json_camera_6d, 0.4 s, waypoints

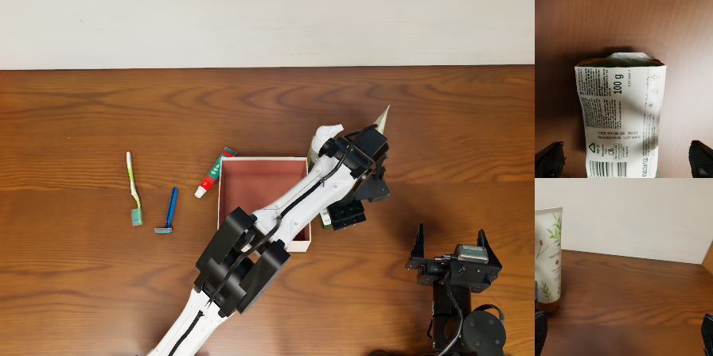R 320 99 679, 19 -88 44, 96 9 -25, 93. L 155 66 850, 13 38 91, 27 87 -41, 77. Camera 857, 1 -40 -92
{"right": {"position": [0.320, 0.099, 0.679], "rotation": [-0.180, -0.468, -0.865, 0.964, 0.090, -0.250], "gripper": 0.093}, "left": {"position": [0.155, 0.066, 0.850], "rotation": [0.952, -0.305, -0.011, 0.274, 0.871, -0.407], "gripper": 0.077}}

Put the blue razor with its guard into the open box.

{"right": {"position": [0.320, 0.099, 0.679], "rotation": [-0.180, -0.468, -0.865, 0.964, 0.090, -0.249], "gripper": 0.093}, "left": {"position": [0.121, 0.036, 0.762], "rotation": [0.945, -0.320, -0.060, 0.274, 0.881, -0.384], "gripper": 0.078}}
